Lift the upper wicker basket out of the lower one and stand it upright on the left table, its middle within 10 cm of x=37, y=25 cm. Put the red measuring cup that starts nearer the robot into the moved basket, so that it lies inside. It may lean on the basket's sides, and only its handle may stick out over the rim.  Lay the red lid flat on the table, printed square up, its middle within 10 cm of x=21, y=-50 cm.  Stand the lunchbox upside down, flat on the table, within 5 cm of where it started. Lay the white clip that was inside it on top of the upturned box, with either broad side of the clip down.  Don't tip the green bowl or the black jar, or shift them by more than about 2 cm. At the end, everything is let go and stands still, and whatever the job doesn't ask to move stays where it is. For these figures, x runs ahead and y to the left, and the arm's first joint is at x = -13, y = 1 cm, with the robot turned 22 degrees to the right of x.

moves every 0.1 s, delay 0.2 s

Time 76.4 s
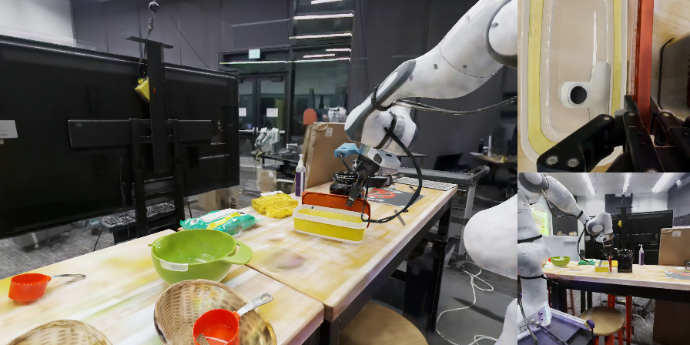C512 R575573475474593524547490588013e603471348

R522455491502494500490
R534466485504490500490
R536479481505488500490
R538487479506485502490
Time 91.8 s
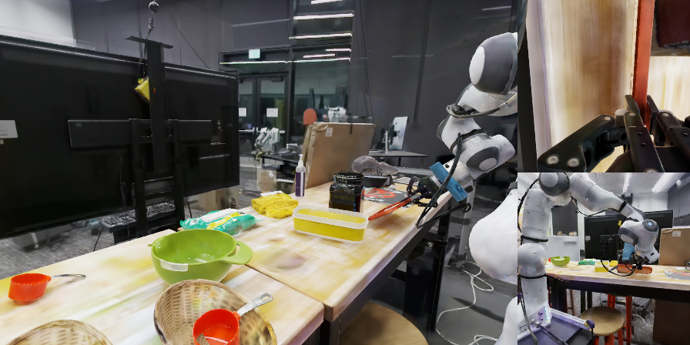C512 R631579496436567538451426547012e625477378

R501504501
R501507501
R501509501
R501511502
R502510503
R502510504
R503509505500500499521
R503508505500500499521
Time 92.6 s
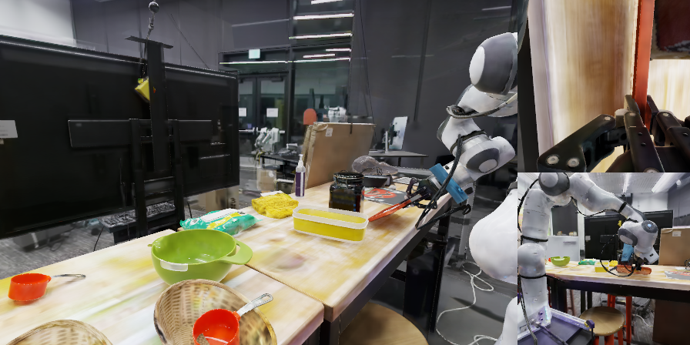C512 R631580495436566538452426547012e625477377

R503508505500500499521
R503508505500500499512
R503508505
R503507505
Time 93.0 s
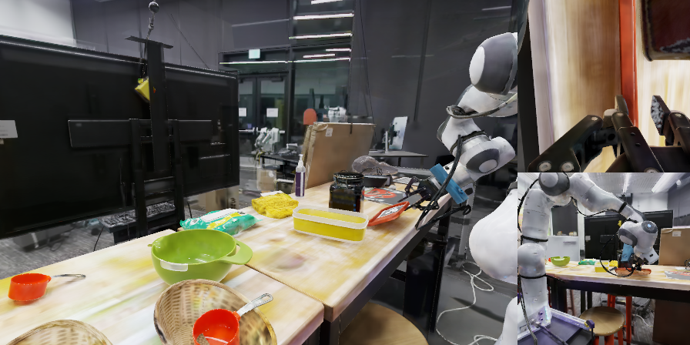C512 R631581495436566538452426547032e625477378

R504505505
R504502506
R503500505
R502499504
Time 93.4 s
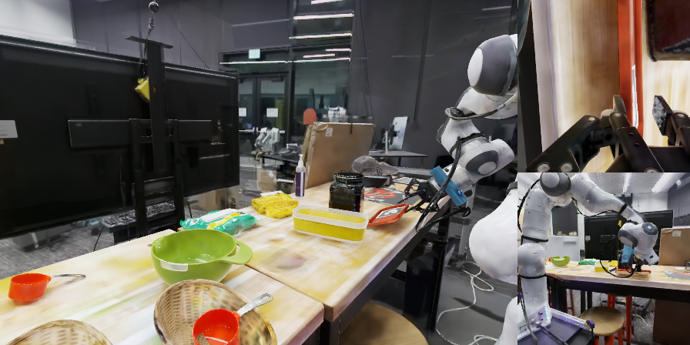C512 R631583495436567537452426547033e625477379

R501499502
hold
R501506498
R503513497
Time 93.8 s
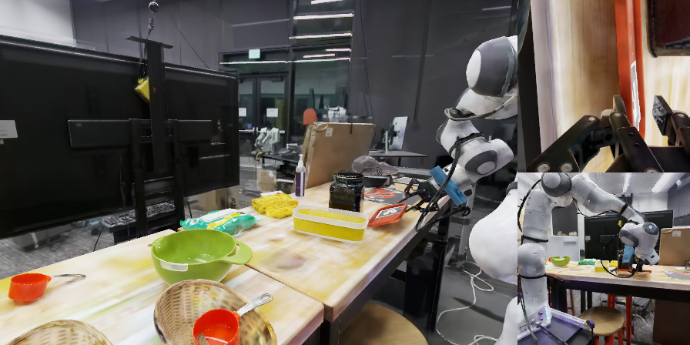C512 R632583496436567538451427547033e625478380

R503520496
R503524494
R505521492
R507516489
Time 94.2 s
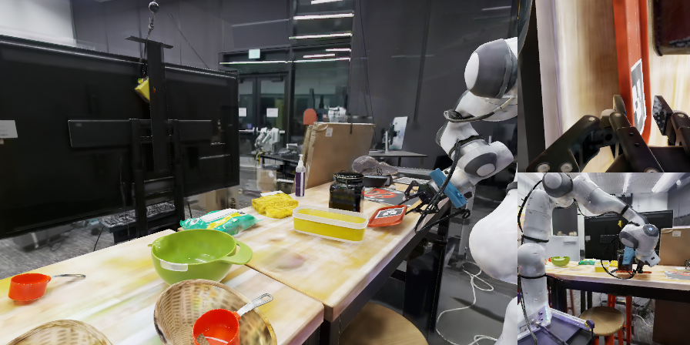C512 R632586496436567538451427547033e625478381

R509508487
R509502486
R507499486
R505498485
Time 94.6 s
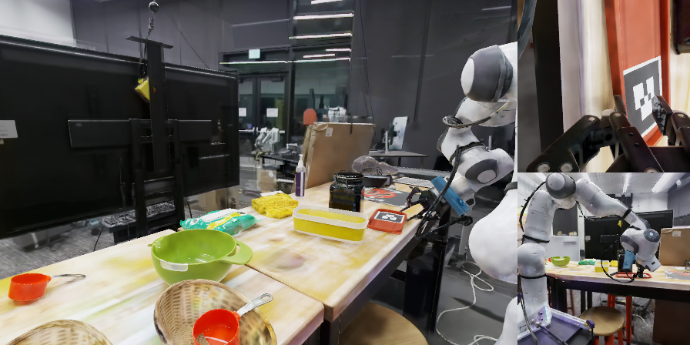C512 R635591495437568538451427548033e626480384

R503498483
R503497482
R501496483
R499495484
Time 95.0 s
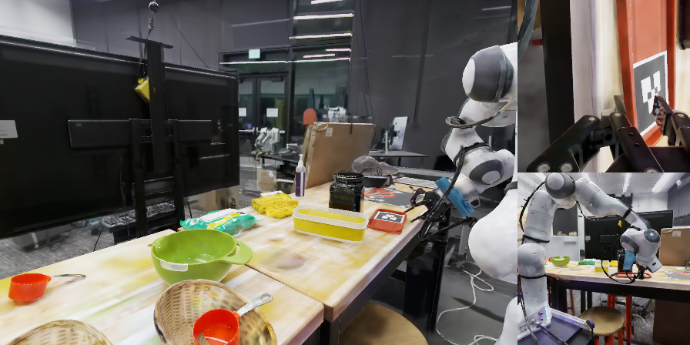C512 R638592494438568539451427548033e627480384

R497495485
R495494486
R495494487
R497495490
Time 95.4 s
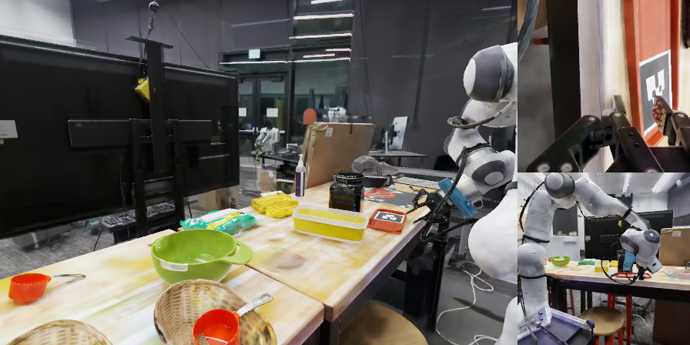C512 R639592493437567539451427548033e627479383

R498497493
R499499497
hold
R500502501
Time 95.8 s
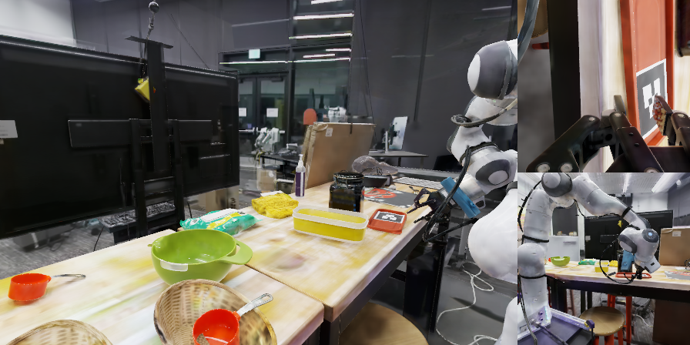C512 R638590490436567538452426547033e627478381

R500502502
R500502502
R500502502
R500502502
R500502502
R501502502
R501502502
R501502502
R501502502
R501501502
R502501502
R502500502
R502500502
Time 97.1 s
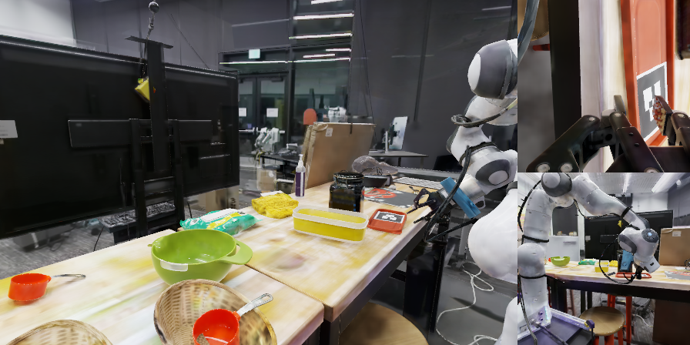C512 R637590489436567538451427547033e627478381

R501499502
R501500502
hold
hold
hold
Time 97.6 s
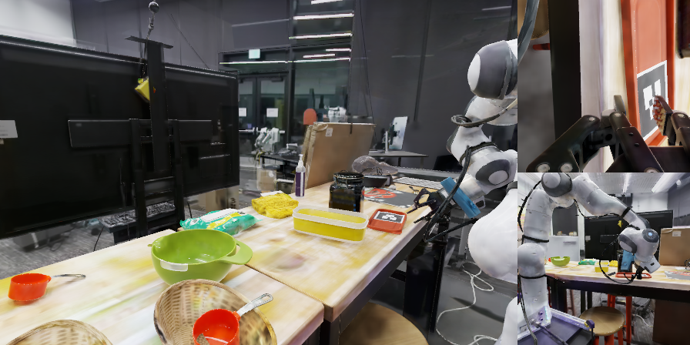C512 R638590490436567538451427547033e627478381

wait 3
R501481499
R503463497
R495450493498500497500
R485442487497499495500
R470448482496498492500
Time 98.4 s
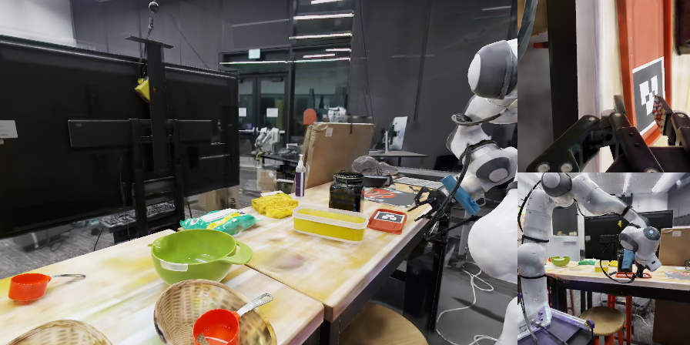C512 R639586491437568537450428547033e627477378

R458459479495498490500
R455472477494499489500
R452484475494499488500
R453491474494499487500
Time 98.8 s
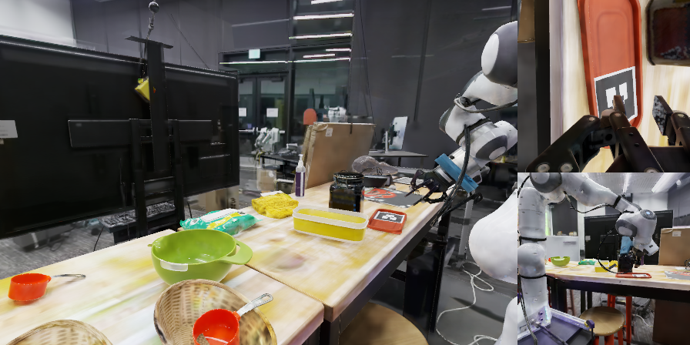C512 R631572488443576531441435549033e624473368

R455494474494499487500
R455497474495500487508
R455498474495500487508
R455500474495500487506
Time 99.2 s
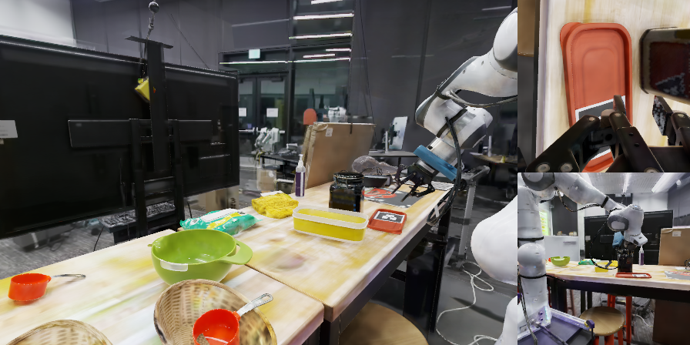C512 R619570484451584525433446550034e621471360

R455500474495499487505
R455501474495499487505
R457501475495499487500
R458501476495499487500
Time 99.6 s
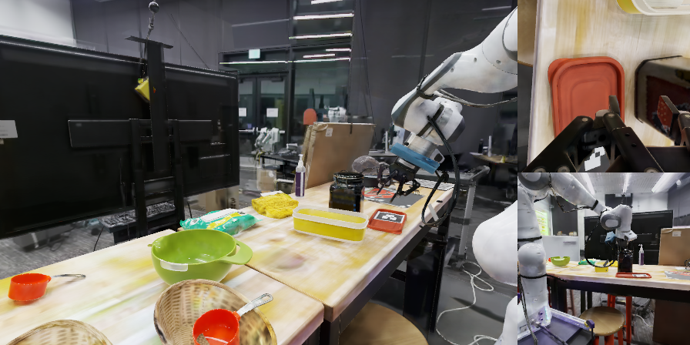C512 R605569479463591517424459551045e618470354

R458501477495499487500
R458501477495499488500
R458503476495499488507
R459505476494499487507
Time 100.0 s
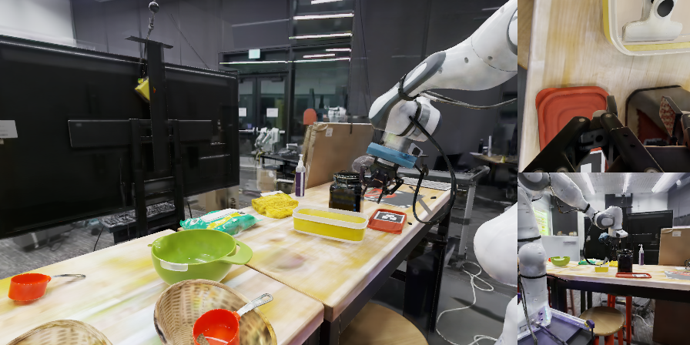C512 R591570474475596511418473551047e615470352

R462505476493498488505
R473503482494499491500
R478504487495499493500
R483506490495500493500
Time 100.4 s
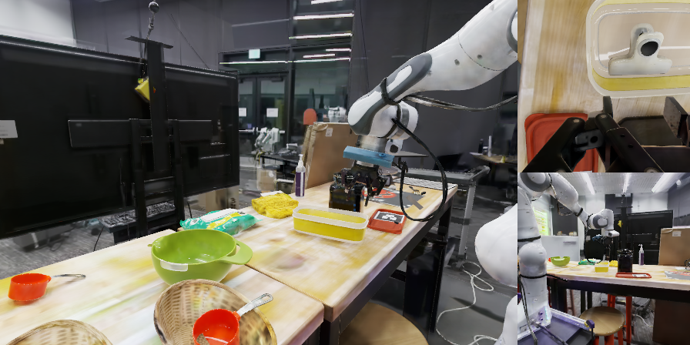C512 R577571467489599506414487549054e612470351

R484508491495500494500
R484508491495500494500
R486506492495500495500
R488505493496500496500
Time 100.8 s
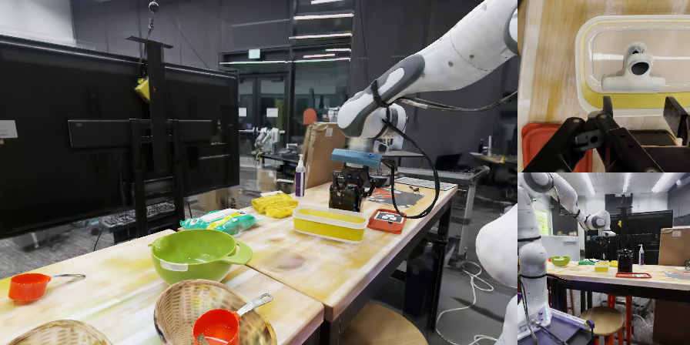C512 R572572465494600504413493549054e611470353

R490504493496500496500
R491504493496500496500
R491503493496500496500
R491503493497500497500
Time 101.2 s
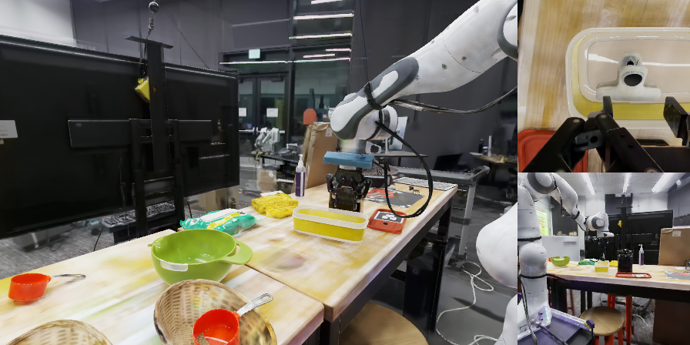C512 R569574464498600502413497548054e610471355

R494502494497500498500
R497502495497500498500
R499501495497500498500
R500501495
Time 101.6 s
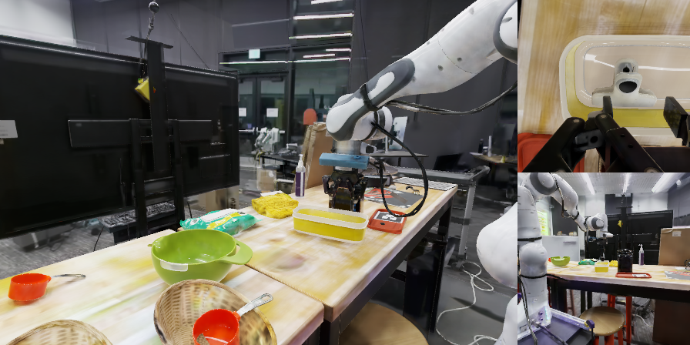C512 R566575463500600501412500548054e609471356

R499500495
R499500495
R499500496
R500500498
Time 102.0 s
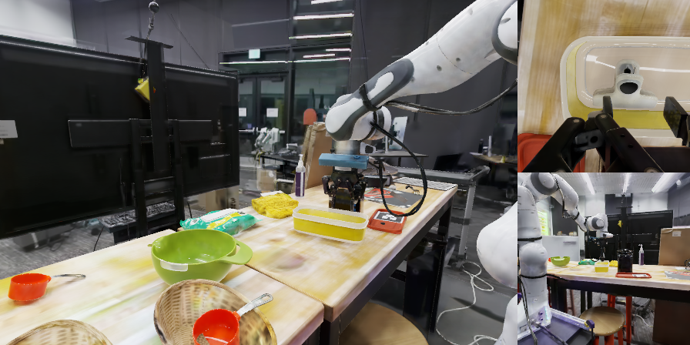C512 R566575463501600500412501548054e609471357

hold
hold
hold
hold
